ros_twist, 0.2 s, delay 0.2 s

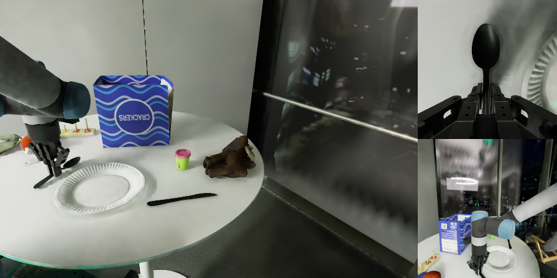R 337 262 26, 0 0 -100, 5 -100 0, 11. Camera -57 -370 438, 84 33 -43, 39 -92 5

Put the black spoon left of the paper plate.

twist: {linear: {x: 0.000, y: 0.000, z: 0.032}, angular: {x: -0.01, y: 0.02, z: -0.03}}
gripper: {position: 0.030}
